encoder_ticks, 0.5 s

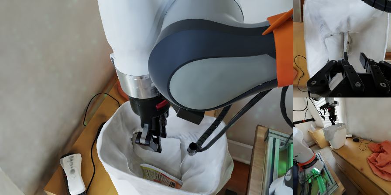R joints -11 -21 31 -130 10 104 8, 385 164 316, -15 -5 -99, -10 99 -3, 36. Camera 289 441 744, 29 -64 -71, -91 -41 0
1918,1814,2397,564,2163,3231,2135,36

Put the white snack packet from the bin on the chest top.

1929,1858,2409,446,2159,3394,2143,36
